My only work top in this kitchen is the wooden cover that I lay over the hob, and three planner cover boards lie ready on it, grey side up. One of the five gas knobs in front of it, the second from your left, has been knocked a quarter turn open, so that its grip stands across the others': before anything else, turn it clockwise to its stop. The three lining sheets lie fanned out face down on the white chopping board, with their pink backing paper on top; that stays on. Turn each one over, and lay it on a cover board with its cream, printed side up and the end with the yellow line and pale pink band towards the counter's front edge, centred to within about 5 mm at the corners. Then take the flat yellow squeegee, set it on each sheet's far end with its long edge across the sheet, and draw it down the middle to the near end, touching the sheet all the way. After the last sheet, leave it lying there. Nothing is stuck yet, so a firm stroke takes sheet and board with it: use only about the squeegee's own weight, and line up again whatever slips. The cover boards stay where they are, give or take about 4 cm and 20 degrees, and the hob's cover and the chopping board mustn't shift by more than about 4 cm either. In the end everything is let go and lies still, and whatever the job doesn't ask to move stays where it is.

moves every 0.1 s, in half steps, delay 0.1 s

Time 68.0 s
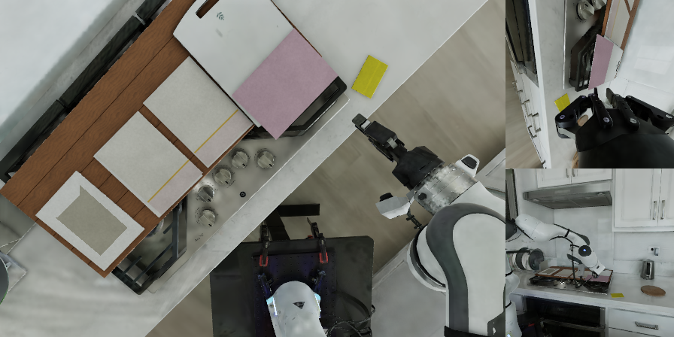C599 R562647252447562557446423533024e553564112

R494510489499498524500
R497510489500498523500
R500510489500496523500
R499510490500496520500
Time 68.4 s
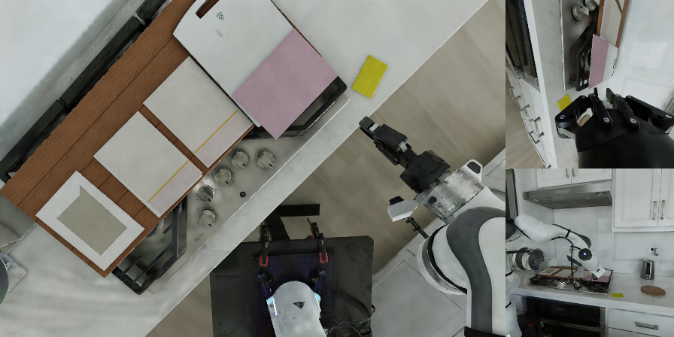C599 R564647251443558559454419535024e554564112

R499510490500496520500
R497510492501496518500
R496510493501496518500
R492510494501496516500
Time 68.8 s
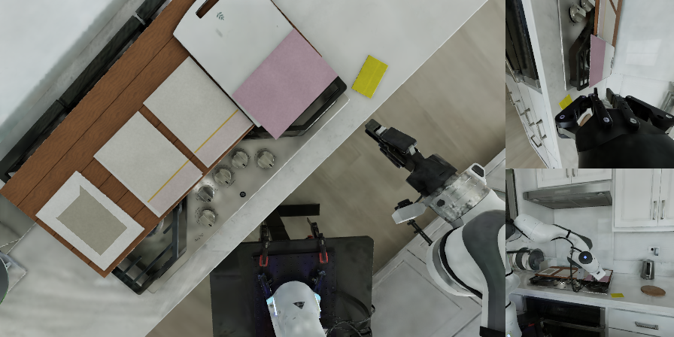C599 R567646250441554560459416536024e555564112

R486510497500494511500
R480510497501494510500
R479510499500494508500
R479510499501494507500
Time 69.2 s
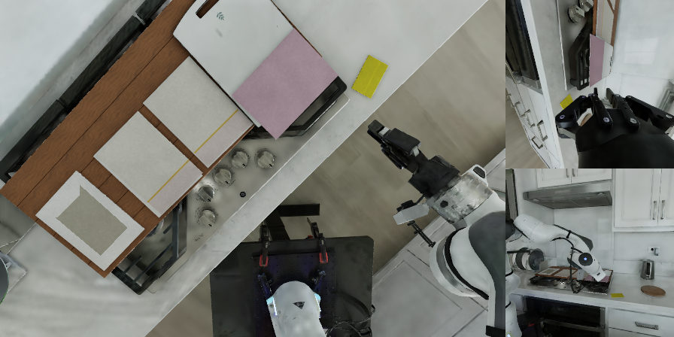C599 R568646249440553560461415536024e556564113

R480510497501492507500
R484510499501494507500
R490508501
R496504501
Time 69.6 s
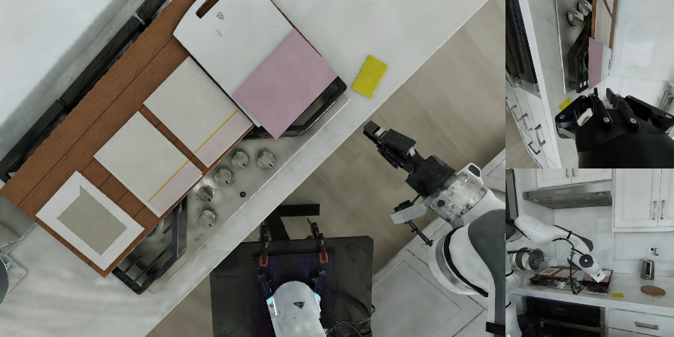C599 R566647249437551559463414535024e556564113

hold
hold
R501496501
R501496501
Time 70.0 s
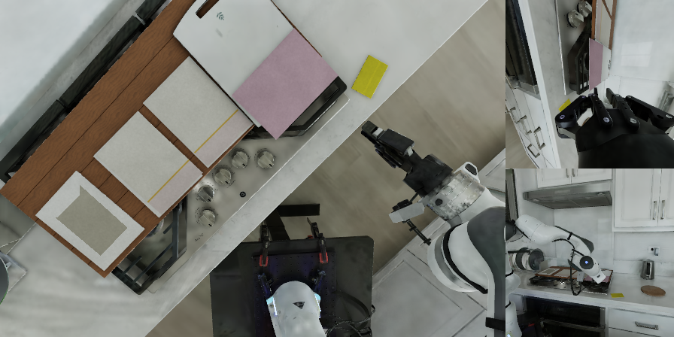C599 R566648249436550559464413534024e557565114

R501496501
R501496501
R501496501
R500496500
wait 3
R476516507
R453534513501500501500
R433554518
R443560517500502500500
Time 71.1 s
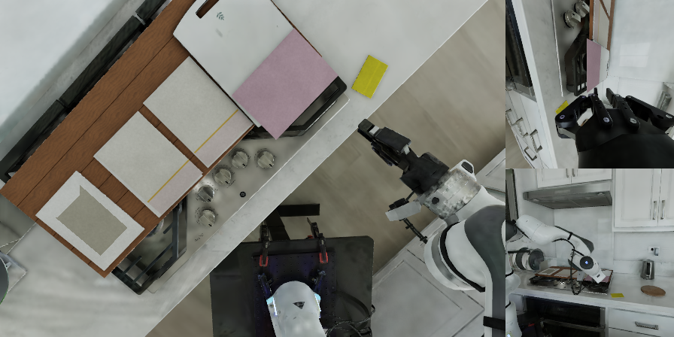C599 R564648250436549559465413533024e557565114

R443570517500502500500
R445572518
R445572518501504499500
R449568517
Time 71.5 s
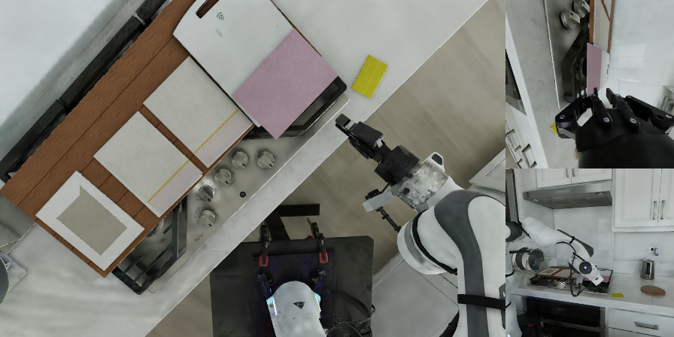C599 R552655253434545559467411531024e557566118

R466552511
R476546510
R483542511499504496500
R484542513499504496500
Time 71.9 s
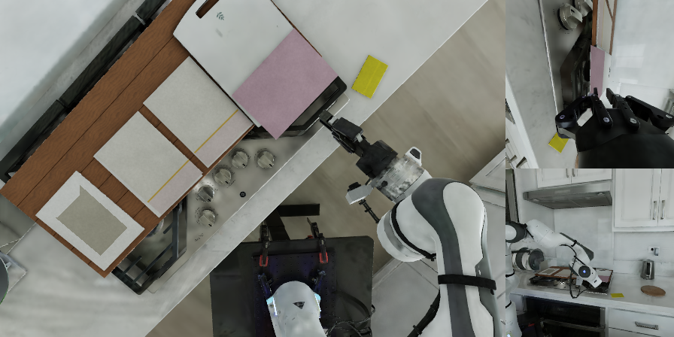C599 R546661255433544560468410530024e557567122

R484542513499504496500
R486540511497502494500
R489536511497502494500
R490534513497502494500
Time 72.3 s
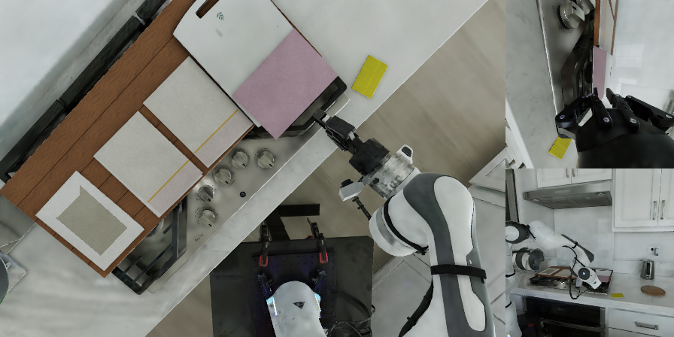C599 R544664256433544560468410530024e557567124

R490532516499504496500
R490532516499504496500
R494528514497504494500
R497524511497502494500
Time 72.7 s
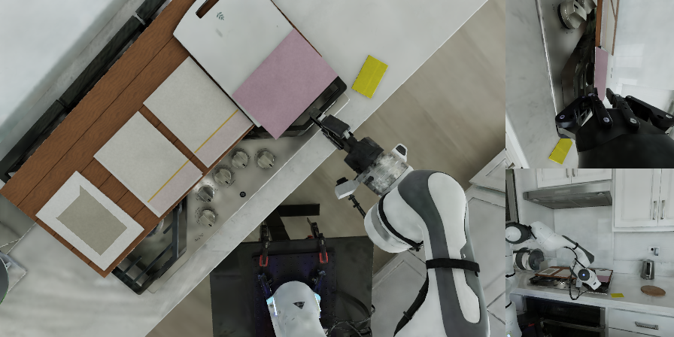C599 R542666256433543560469410530024e557568125

R500520511497502494500
R501518510497502494500
R501520510497502494500
R501520507497502494500
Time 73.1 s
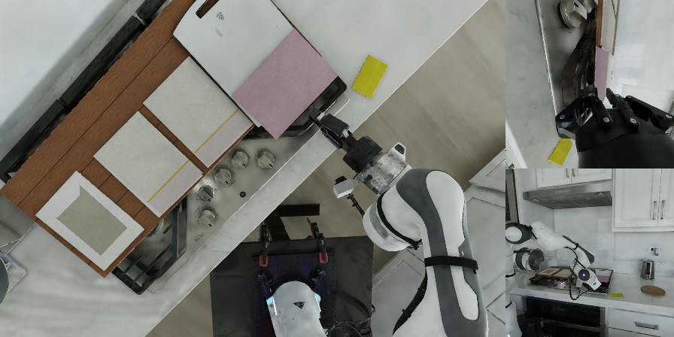C599 R542666257433544560469410530024e558568126

R501518507
R500512506
R503506503
hold
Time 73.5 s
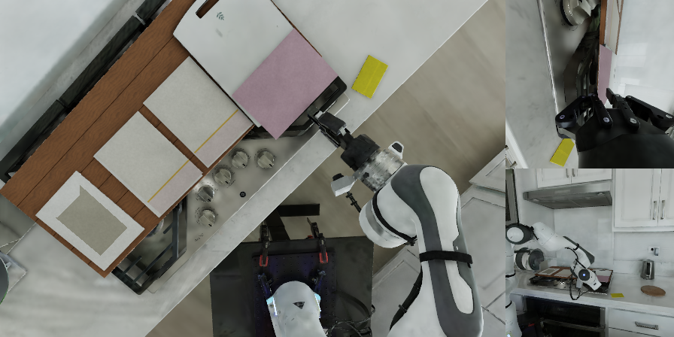C599 R541669258435546560467411532024e558569127

R504498499
hold
hold
hold
